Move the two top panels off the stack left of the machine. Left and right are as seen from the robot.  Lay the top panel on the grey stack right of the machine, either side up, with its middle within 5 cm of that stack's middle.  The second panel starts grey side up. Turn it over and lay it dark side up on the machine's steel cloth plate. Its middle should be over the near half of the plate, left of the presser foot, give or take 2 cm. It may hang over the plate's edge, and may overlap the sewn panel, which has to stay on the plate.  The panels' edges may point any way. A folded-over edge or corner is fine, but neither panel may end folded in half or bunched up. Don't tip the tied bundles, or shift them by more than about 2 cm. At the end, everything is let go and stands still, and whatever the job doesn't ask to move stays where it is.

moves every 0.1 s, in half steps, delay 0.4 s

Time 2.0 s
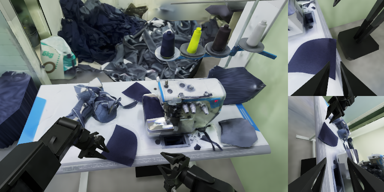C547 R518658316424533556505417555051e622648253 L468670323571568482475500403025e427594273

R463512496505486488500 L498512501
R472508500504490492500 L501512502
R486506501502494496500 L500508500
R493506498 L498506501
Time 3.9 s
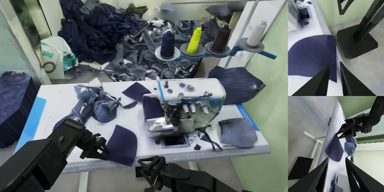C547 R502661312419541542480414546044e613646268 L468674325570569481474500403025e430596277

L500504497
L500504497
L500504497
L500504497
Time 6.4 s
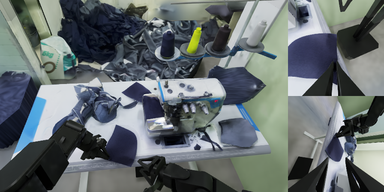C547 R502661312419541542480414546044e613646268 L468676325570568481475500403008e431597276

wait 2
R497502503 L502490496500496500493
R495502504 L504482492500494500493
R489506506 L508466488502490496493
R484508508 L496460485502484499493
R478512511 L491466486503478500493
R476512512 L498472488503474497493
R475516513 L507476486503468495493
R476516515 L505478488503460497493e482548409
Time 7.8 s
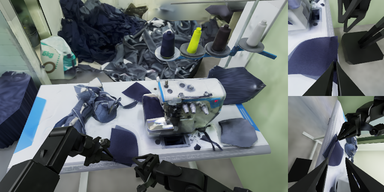C547 R495664316419541542480413546044e606646271 L476669322575566504506499400007e425607257

R488510507 L498484488504478502494
R491508505 L497484490504488502494
R494504502 L493484498503494503494
L492486499
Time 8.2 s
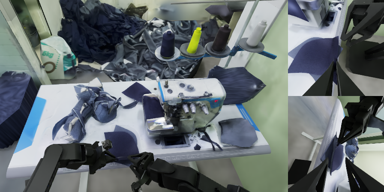C547 R491667318419541542480413546044e602646273 L477668321570566526536498407007e424614243

L487488500
L487490500
L487490500
L487490500
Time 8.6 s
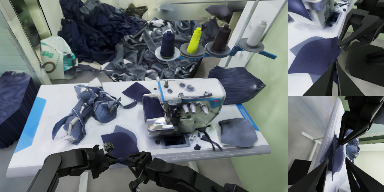C547 R489668319419542542479414546044e601645273 L478668319569566530541499409007e423615238

L490492500
L496494501
L498494501
L500496503
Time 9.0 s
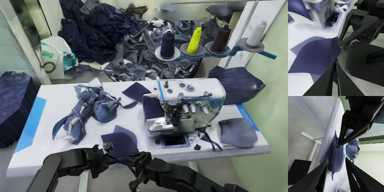C547 R489668319419541542480414546044e601645273 L477667319568567530541499409007e423615237

hold
hold
hold
R495504504
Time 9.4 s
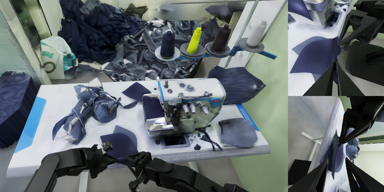C547 R489668319419541542480414546044e600645274 L476667319568567530541499409007e423614237

R488506507
R476512512
R467516517
R466522518
R468524518
R476522515
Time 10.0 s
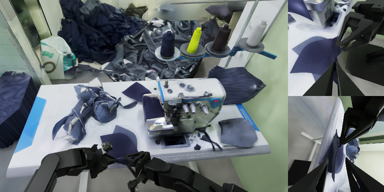C547 R487669320419541542480413546044e598645274 L476667319568567530541499409007e423614237

R483518511
R494512505499502498460
R500508503502502499460e502494512
R500502500500500500472e505494512
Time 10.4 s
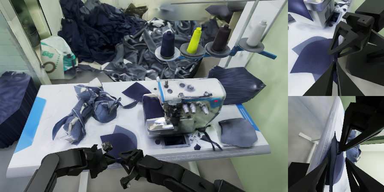C547 R480671323419541542480413546044e592644277 L476667319568567530541499409007e423614237

R505512496497498497492
R506510495497498500494
R506510495497498500494
R506510495496500498494
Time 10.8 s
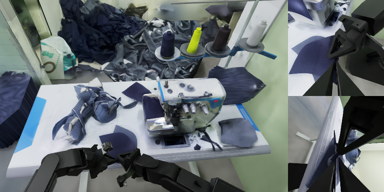C547 R478671325419540544481412544008e590643278 L476667319568567530541499409007e423614237

R506510495
R505506496
R504504499
R503502500
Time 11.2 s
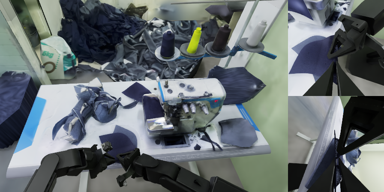C547 R478671325419540543481413545008e590643279 L476667319568567530541499409007e423614237

R503502500
hold
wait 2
L498498501500500500519
L498498501502500499519
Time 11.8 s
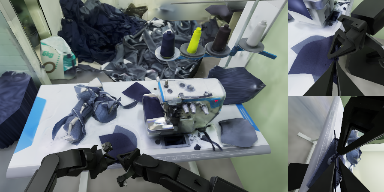C547 R478672325419540542481413546008e590643279 L476667319568567529541499409006e423614237

L498498501500500500516
R495492504 L499504498
R494492502
R494492502
R496496501
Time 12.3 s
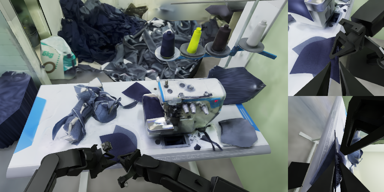C547 R479673324419542542479414546008e590643279 L476667319568567530541500409023e423614237

R498496501 L496494495
L491484492
R499490498501500502494 L480472488
R499484496504502502494 L468462483
R503470495505504503494 L463460484
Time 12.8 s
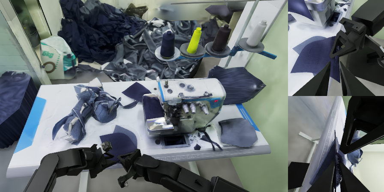C547 R479673324419541542479413546008e590643279 L476666319568566530541499409024e422613237

R505460488507502505494e517500502 L465460485
R509450485509502505494e522498505 L459464487
R515454487510500502494 L454466491
R517436496515498506494 L448466496
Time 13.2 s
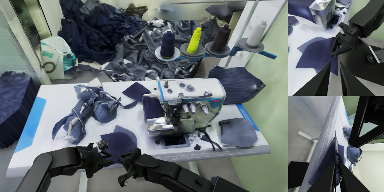C547 R479671325420541544481413545008e591643279 L472659317569566530541499409024e419609235

R517418502520496509494 L445464499
R528412506526494510494 L449474498
R534406513530496511494 L457482499
R547410513530502511494 L478494502500500500500
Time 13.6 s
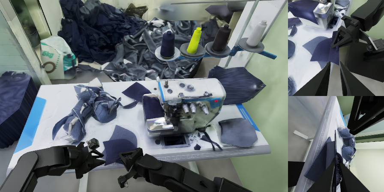C547 R481662323420536548484410541008e595642280 L466653315569566529540499408024e415603233

R552418507529504510494 L489502506501504502500
R566436505524506507494 L499512511501510502500
R578452503518510506494 L510518512500516500500
R590470509514508504494 L521526522500522497500
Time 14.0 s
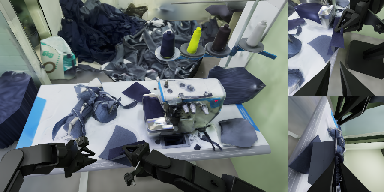C547 R487647325418522552490404526008e602641281 L460649314569566529539499408024e414599233

R596490504507504502494 L523530522500526497500
R610502508504504499494 L525528531501526494500e533528571
R619498509506504501494 L528526531501528494500e524502576
R627496512506504501494 L527526524499532498500
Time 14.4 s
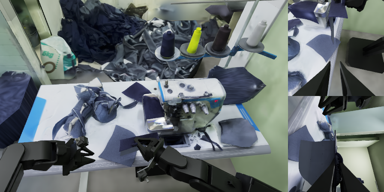C547 R501636328420511559496401513008e615639281 L460653315569569519526501403024e416602239

R632498513 L536532522497534497500
R639500515502504499494 L531542513496536501500
R643498517503506497494 L525544511495532504500
R643502517 L521544506495526504500
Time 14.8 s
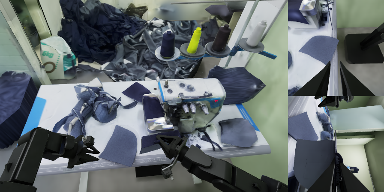C547 R523636331421508561497401510008e634635275 L463659320573568506506502400024e421603252

R645502516502502499494 L518542506495522504500e532480564
R647504522503504497494 L512536505497516503500e528486550
R648514526501508494494 L505528506497510503500
R648518529496508493494 L503526500
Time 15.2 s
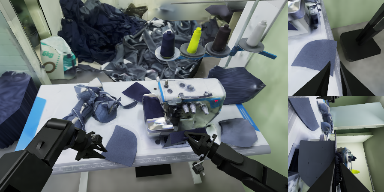C547 R550636335422507563498400509008e654624268 L468665323572568488483502402024e424595267

R644516527498508494494 L504524499
R645514538499510493494 L504520499
R645518547496512493494 L505524496
R638516552499512493494 L506520495
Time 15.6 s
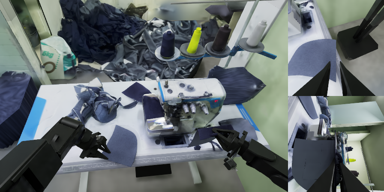C547 R577634339423504563500400507008e669611260 L469671324571569482475500403024e428593275

R632514550499512493494 L506518495
R616516534498508494494 L506514495
R604510523498506494494 L506514492
R584508517498504494494 L506512492
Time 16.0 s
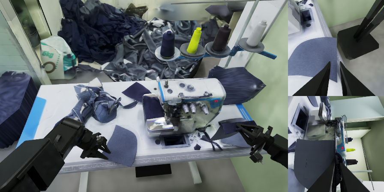C547 R602634347426504567500400507008e676601256 L469672325571569483475501403024e429594276

R569510511 L506512492
R542508545 L506512492
R525506583 L506512492
R504492628506504501494 L506510492
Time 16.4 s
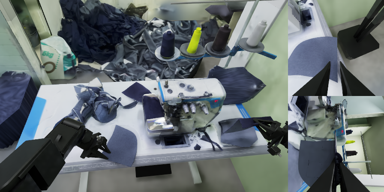C547 R620635352427506569499400507008e678597256 L469672325571569483475501403024e429594276

R491498640 L503508495
R495512623
R502512600499506498494
R506518565497504497494
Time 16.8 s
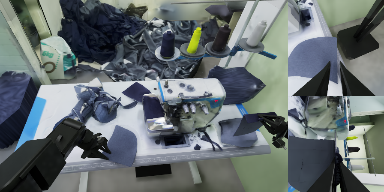C547 R625635365427507568498400508008e674600263 L470673324571569482475501403024e429595276

R504522543
R502534506496502495494
R503540479495502497494
R506548438488498495494
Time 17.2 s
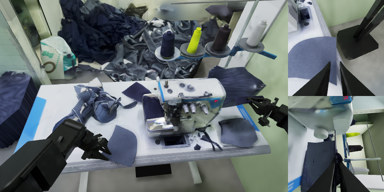C547 R624636385428505569500400507008e664606277 L470674324570569482475500403024e430595276

R508560406481498495494
R515564389472496492494
R508566390467494491494
R500568399462494492494
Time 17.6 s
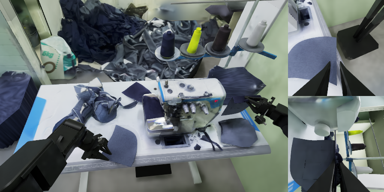C547 R624642383429509570499401511008e664607277 L470674324570569482475500403024e430595276

R497580399458494490494
R497576414462494492494
R500570428465494492494
R500548456478498495494
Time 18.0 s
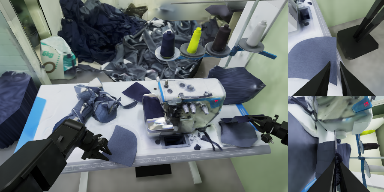C547 R628657364431528566494406534008e671605267 L470674324570569482475500403024e430595276

R500530472486498496494
R500514482493498498494
R498506488
R501502492
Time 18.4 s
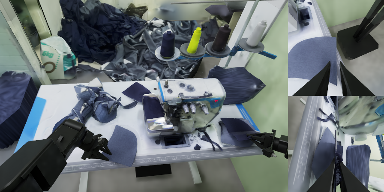C547 R628671351432545557490417554008e673602263 L470674324570569482475500403024e430595276

R501502492
R501502492
R501502492
R501502492
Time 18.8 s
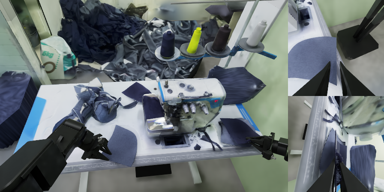C547 R628672350432547556489418557008e674602263 L470674324570569482475500403024e430595276

R501502494
hold
hold
hold
R500500500500500500514 L499506498
